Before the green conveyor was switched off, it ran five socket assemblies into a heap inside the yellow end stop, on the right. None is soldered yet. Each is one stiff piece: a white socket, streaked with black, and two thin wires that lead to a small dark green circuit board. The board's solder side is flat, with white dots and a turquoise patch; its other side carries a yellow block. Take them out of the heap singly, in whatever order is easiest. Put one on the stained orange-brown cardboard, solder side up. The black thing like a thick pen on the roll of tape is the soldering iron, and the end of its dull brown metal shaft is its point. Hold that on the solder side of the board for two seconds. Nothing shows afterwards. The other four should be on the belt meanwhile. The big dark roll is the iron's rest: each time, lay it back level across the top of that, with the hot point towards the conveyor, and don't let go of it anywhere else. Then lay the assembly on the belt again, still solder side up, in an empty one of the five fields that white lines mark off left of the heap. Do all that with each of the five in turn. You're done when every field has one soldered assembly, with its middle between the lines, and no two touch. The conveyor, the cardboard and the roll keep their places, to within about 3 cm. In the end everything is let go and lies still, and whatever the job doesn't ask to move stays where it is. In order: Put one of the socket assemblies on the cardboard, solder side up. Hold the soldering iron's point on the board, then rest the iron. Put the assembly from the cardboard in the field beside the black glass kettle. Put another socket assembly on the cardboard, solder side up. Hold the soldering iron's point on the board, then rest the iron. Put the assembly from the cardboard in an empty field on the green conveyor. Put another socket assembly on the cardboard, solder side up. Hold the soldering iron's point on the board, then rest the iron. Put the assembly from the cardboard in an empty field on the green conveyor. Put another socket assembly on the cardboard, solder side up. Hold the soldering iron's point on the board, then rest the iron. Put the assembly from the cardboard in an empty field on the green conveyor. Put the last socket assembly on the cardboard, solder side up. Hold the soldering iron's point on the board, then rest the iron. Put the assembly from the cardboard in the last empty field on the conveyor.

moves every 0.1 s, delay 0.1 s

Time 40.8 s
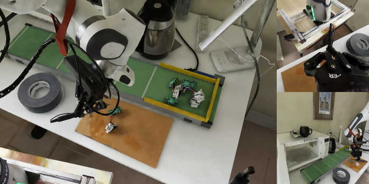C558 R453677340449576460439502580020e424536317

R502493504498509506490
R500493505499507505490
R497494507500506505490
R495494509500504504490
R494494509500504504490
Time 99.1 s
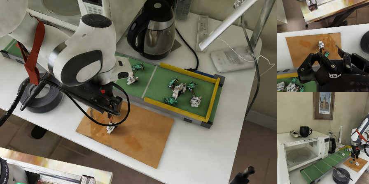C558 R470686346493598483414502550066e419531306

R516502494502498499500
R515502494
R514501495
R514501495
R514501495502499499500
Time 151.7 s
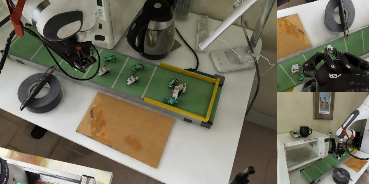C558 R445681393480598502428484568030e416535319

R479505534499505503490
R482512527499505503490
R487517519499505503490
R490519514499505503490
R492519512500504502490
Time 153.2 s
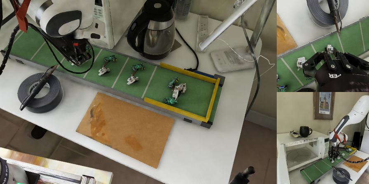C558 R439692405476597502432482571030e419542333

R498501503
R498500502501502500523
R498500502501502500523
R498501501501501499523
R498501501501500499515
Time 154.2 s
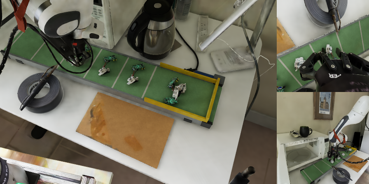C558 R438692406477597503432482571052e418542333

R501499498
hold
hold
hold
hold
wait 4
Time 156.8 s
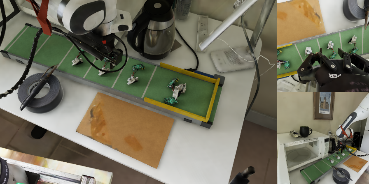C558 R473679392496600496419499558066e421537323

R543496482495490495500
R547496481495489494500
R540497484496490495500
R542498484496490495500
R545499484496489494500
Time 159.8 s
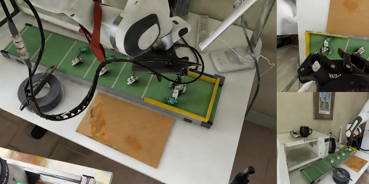C558 R527672369527596490408529526066e432541323

R512506498497496499500
R511505499498497499500
R507504500
R503502502
R500501502
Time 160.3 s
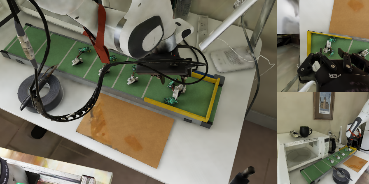C558 R530674368529595488407531522066e433542324

R499499502
R498498500
R498498499
R498499499
R498499499
R498499499
R498499499
R498499499
R498499499
R498499499
R498499499
R498499499
R498499499
R498499499
R498499500
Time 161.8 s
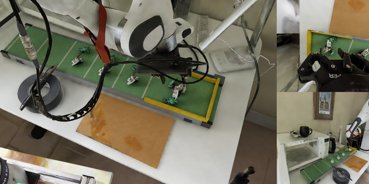C558 R530674368529595489407531522066e433543325

hold
hold
hold
hold
hold
R504512499499500500489
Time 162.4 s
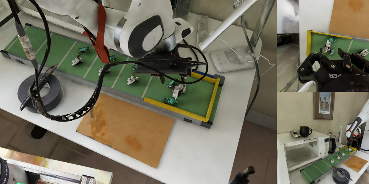C558 R530674368529595489407530522066e434543325

R508523499499500500489
R510530499499500500492
R513533500
R514532501
R515529503
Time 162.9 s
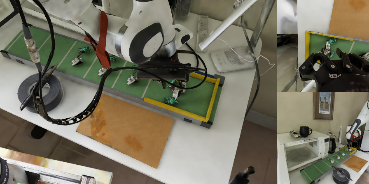C558 R530681366528595488407530522055e436545327

R516527504
R516526504
R514521504
R512515505
R510510506501500500460
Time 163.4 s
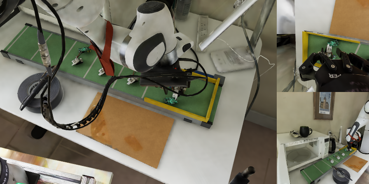C558 R532687366529595488407531521055e439549330

R508507506501500500460
R507506506501500500460
R507507505501500500460
R506506504501500500467
R505506503500500500471
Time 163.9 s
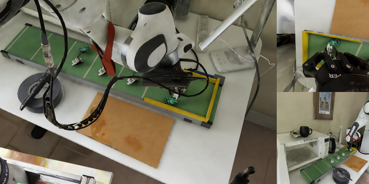C558 R534687366529595488407531522030e440550330

R504506503500500500471
R504506503500500500471
R503506503
R502506503
R501506503
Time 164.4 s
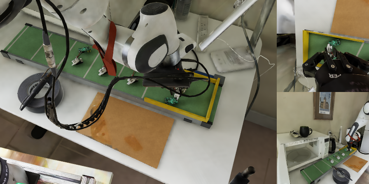C558 R534687366529595489407530522030e440550330

R501506503
R499496499
R496487495
R496470495
R496454495
R495456494
R492465493
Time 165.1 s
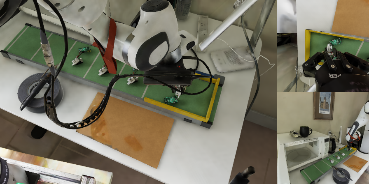C558 R536681367530595490408531522030e439548329

R490478491
R489488490497500502490
R489493490497500502490
R489493490497500502490
R491492492
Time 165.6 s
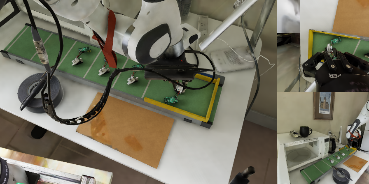C558 R535678367529595489407530522030e437545326

R493492494
R496494496
R499497498
hold
R502501500
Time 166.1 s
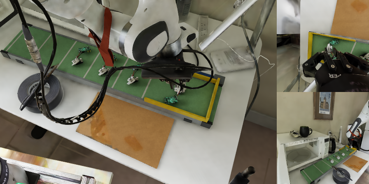C558 R533675365528595488407530522030e435544325

R502502501
R502502501
R502502501
R502502501
R502502501
R502502501
R502502501
R502502501
R502501501
R502501501
R503500502
R503500502
R502500502
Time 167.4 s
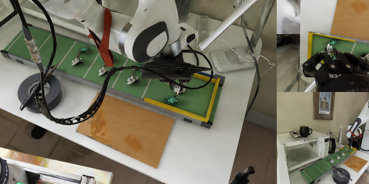C558 R533676365528595488407530521030e435544325

hold
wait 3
R488494495502502503490
R475488489504505507490
R462491483506507510490
R450493478508508513490
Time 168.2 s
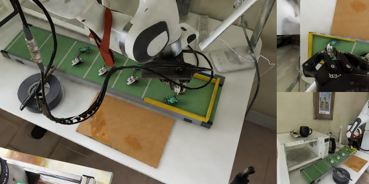C558 R531676364525596488407528525030e435543323

R443497476509508514490
R452497481508505511490
R452499482508505511490
R450500482508505511490
R445503480509506513490
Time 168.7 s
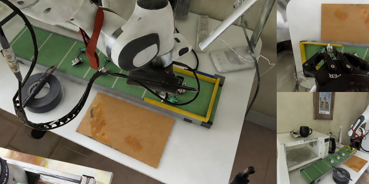C558 R519677358514599492408516535030e432539317

R455500484507504510490
R455500483508504510490
R453500482508504511490
R447502480509505512490
R457499484508504510490
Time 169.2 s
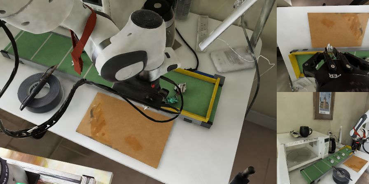C558 R504681351501600499410501544030e429535311

R456499484508504509490
R454500484509505510490
R448502481509506511490
R458500485508505509490
R460504485508505509490
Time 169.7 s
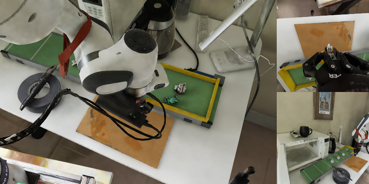C558 R490684344490599505414489550030e427533308

R460509487509505510490
R460513487509505510490
R466511488508504508490
R474513492507504507490
R482515495506503505490
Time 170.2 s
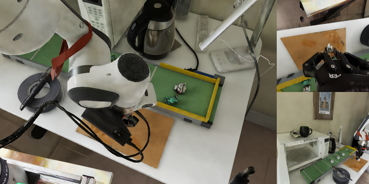C558 R479689340481597513420477555030e427533307

R486516497505502505490
R489516498504502504490
R492514498504502503490
R495512500504501502490
R499511501503500501490
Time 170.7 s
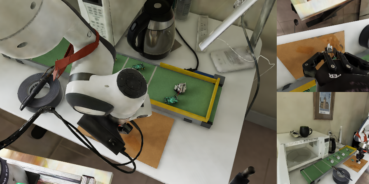C558 R475694338476596516423471556030e430535309

R501510502
R501510502
R501509502
R501506501503501499490
R502504500503501498490
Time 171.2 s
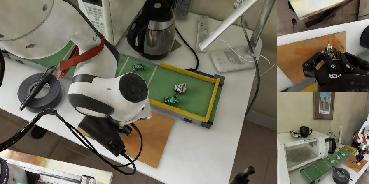C558 R474698339475595516423470556030e432537312

R503502500503501498490
R503501500
R502500500502500498523
R502500500502500498523
R501500500501500499523
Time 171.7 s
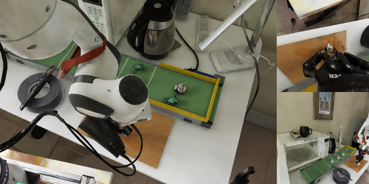C558 R475698339476595517423470556037e433537312

R500500499501500499515
R499500499500500500506
hold
R498500499
R498500499
